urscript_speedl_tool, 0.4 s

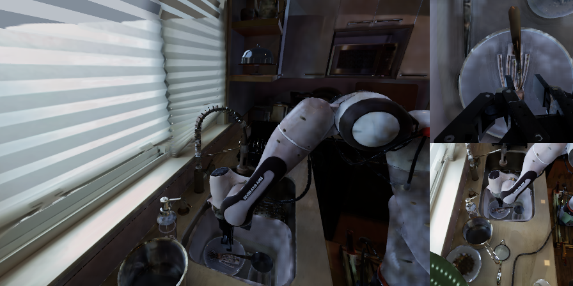R 64 678 566, 14 99 -3, -26 0 -97, 30. Camera 836, 0 37 93, 100 0 0

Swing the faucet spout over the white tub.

speedl(in_tool([0.080, -0.072, -0.197, 0.06, -0.57, 0.27]), a=5)
rq_move(128)
